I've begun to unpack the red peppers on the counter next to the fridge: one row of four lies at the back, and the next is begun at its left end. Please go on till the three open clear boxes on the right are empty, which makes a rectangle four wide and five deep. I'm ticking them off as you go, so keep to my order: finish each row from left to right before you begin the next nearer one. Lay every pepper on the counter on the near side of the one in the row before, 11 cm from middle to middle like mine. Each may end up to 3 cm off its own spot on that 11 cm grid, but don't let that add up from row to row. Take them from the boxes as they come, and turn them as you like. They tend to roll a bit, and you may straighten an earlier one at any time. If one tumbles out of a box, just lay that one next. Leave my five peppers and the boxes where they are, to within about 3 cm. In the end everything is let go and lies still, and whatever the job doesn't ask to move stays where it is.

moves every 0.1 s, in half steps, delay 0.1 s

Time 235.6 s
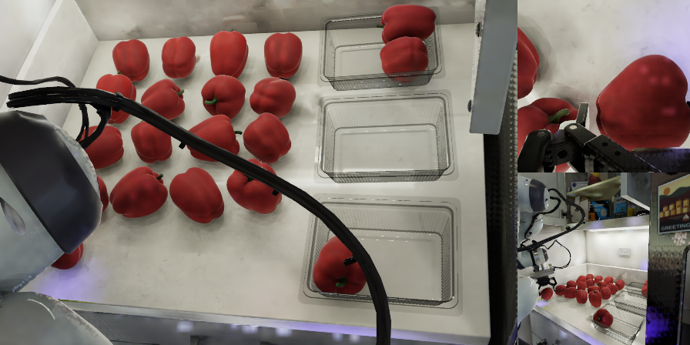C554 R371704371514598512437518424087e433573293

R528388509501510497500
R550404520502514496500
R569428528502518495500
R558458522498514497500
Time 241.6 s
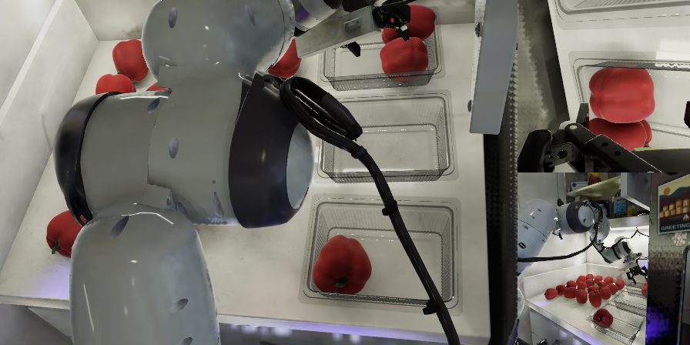C554 R520688441545589511412542521087e465595323

R519518521494496501500
R519518521493496499500
R513518518493498499500
R506518515493498499500
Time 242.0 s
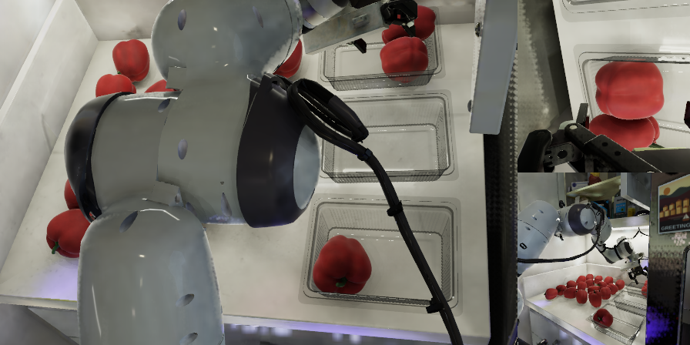C554 R523688443545589511412542521087e466596324

R502518512493498499500
R499516510493496499500
R500516509494496501500
R499514507494496501500
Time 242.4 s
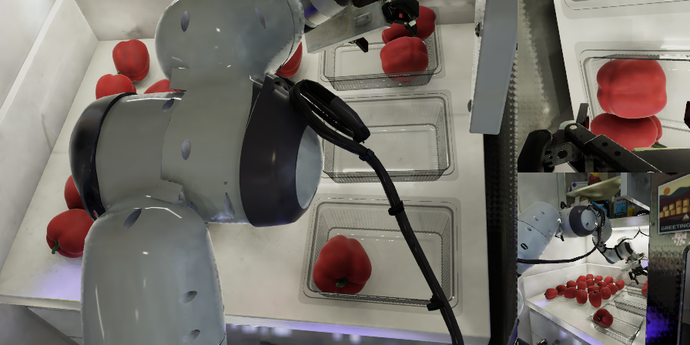C554 R523689443545589511412542521087e467598325

R500512509496498500500
R500508509
R499504507
R498500504
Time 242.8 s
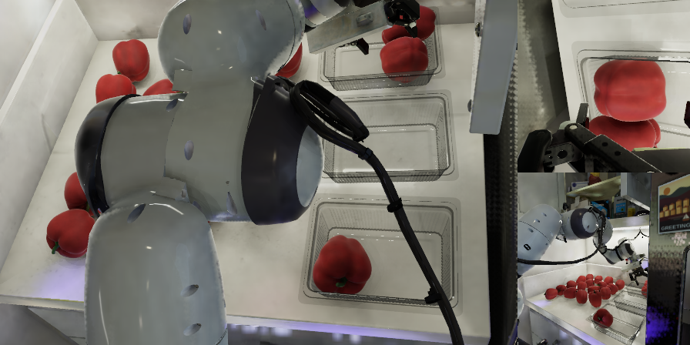C554 R523691444544589509411542519087e466600326

hold
R501496497
R502496496
R502498495
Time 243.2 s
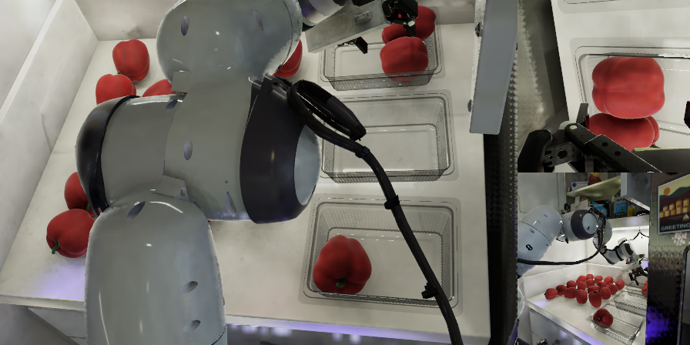C554 R523691445545589509411542519087e466600327

R500498496
R498500497
R498500497
R498500497
R498500497
R498500497
R498500497
R498500497
R498500497
R498500497
R498500497
R514518513499502498500
R528538530499504494500
R529538532501504493500
R536552535501504493500
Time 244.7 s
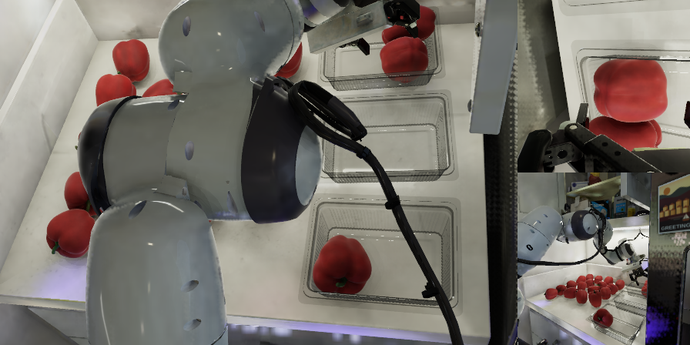C554 R524693445545589508412543519087e467602328

R539560533502502495500
R543558531504502495500
R543556531504502495500
R539548533504500495500
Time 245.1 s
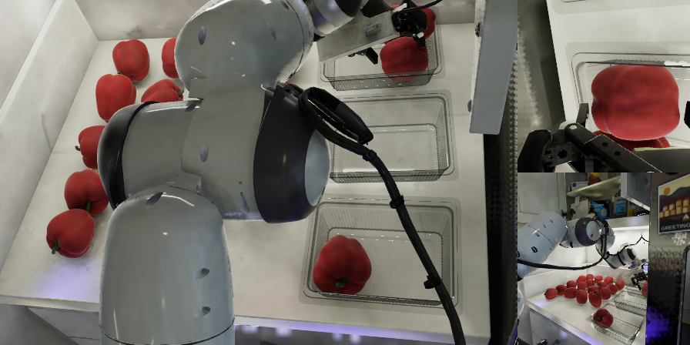C554 R528701445546589506412544519087e468608331

R533540534506500494500
R526530534507498496500
R520524532507498496500
R509508516505498497460
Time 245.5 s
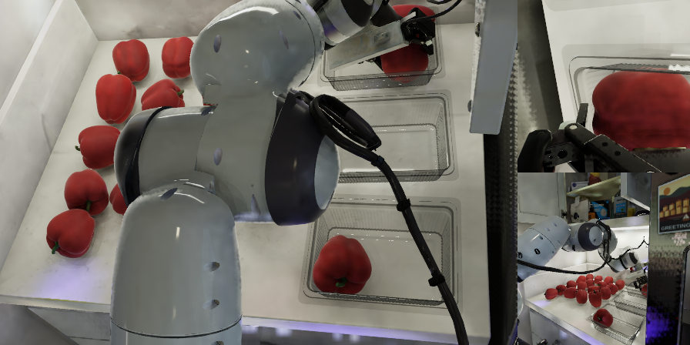C554 R531705446546589506412544520087e469611332

R497496502505498497460
R496494500504498495460
R496496498504500495460
R497496499502500496460
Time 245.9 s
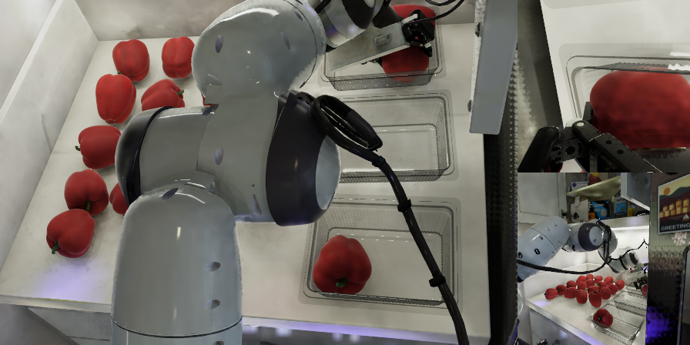C554 R531705446546589507412544520079e470611332

R500496500504500495460
R501496502
R502496503
R503496501
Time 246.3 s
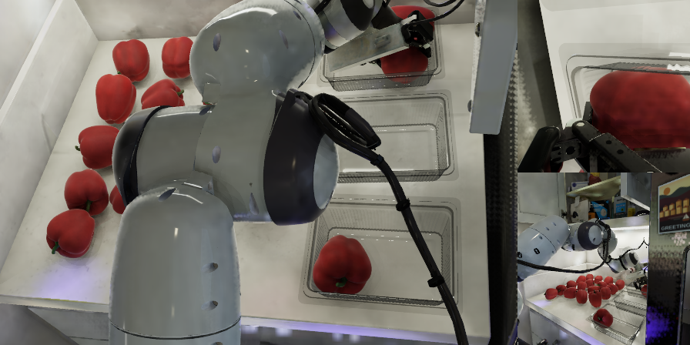C554 R530705446546589508412544520079e469610332

R503496501
hold
R505476493
R506454483
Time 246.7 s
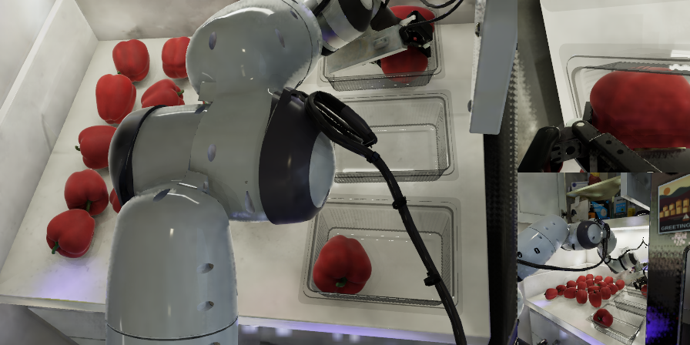C554 R530705446547588509413545520079e469608331

R503420480503500501490
R498394480505500502490
R483394478518500504490
R471406473531498506490
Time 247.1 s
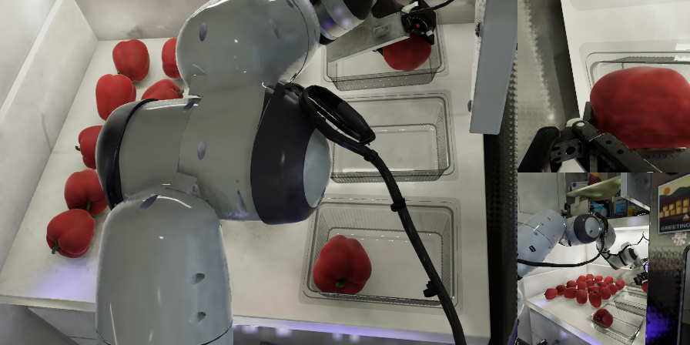C554 R531692445548587513413544523079e468601327

R472444475526498506490
R479476471515500506490
R487498477
R492504491
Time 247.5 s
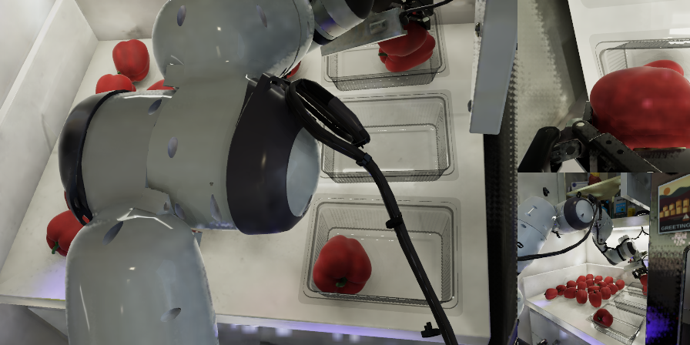C554 R528684442546586522412539528079e467592320

R497504499
R499502503
R500498504
R501498506
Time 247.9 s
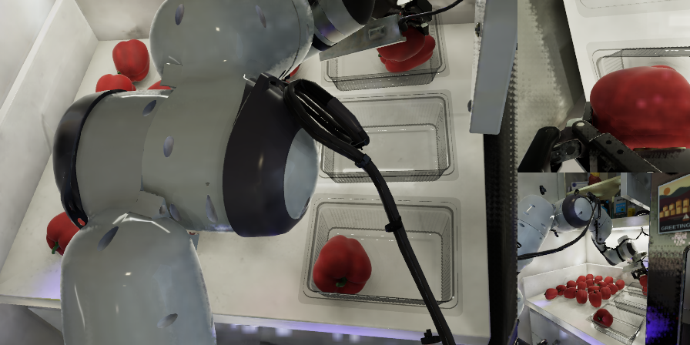C554 R528685442545586523412539528079e466591319

R500498504
R500498504
R502498503
R503498505
R503498505
R502498503
R502498503
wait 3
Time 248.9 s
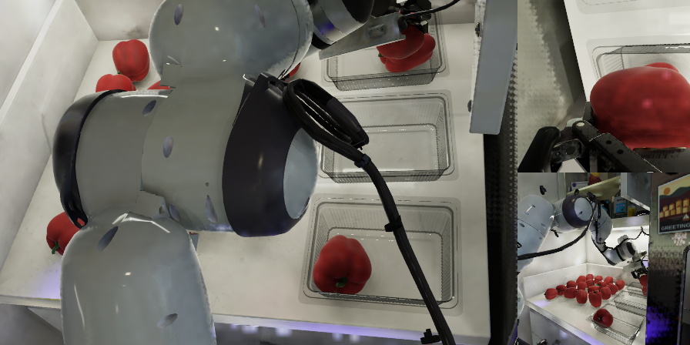C554 R528684442545586523412539528079e466590319

hold
R502504499
R476494486
R450486473
R433480462
R417480446
R410480431
R407484422
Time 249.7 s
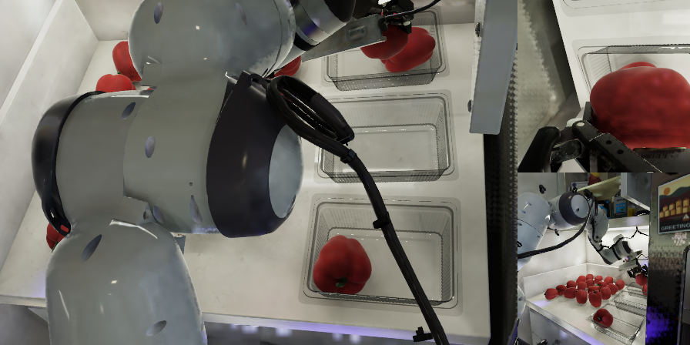C554 R518682441546586524412539527079e463587316

R427490429
R428492426
R425492425
R419492422
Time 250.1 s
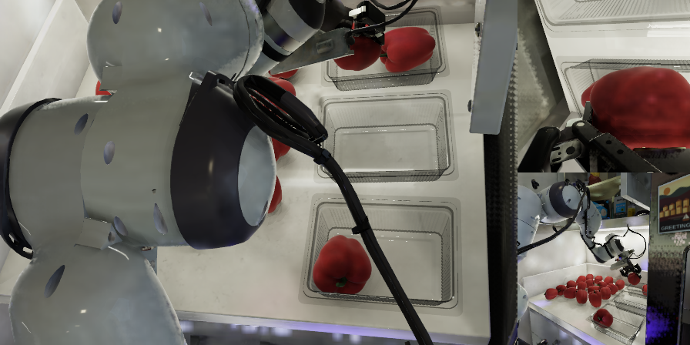C554 R507681434546586524412539527079e458581311

R429492432
R427492429
R425490428
R418492425
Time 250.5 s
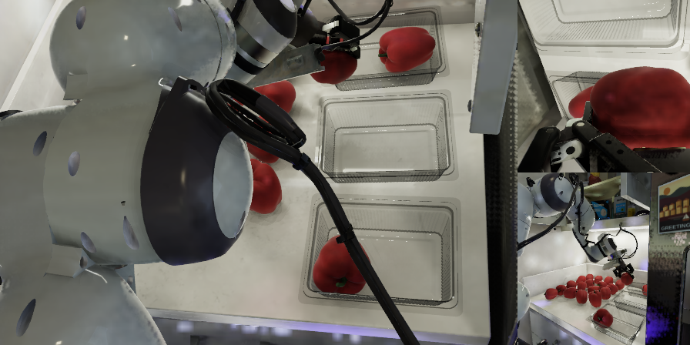C554 R496681428546586524412539527079e455577305

R430492434
R427490431
R426490430
R416492426
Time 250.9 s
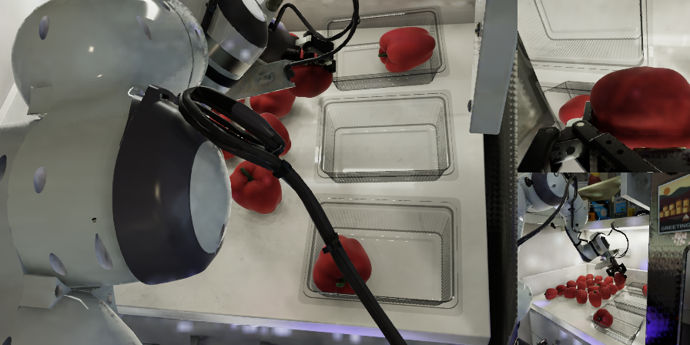C554 R486680422546586523412539527079e452574300

R429492435
R426492434
R425490432
R418492429
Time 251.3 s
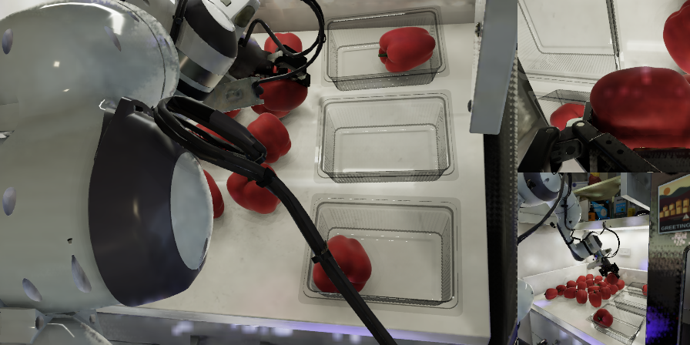C554 R475679416546586523412539527079e450571294

R432492437
R429492435497504506490
R426492434494508513490
R416492428492512518490
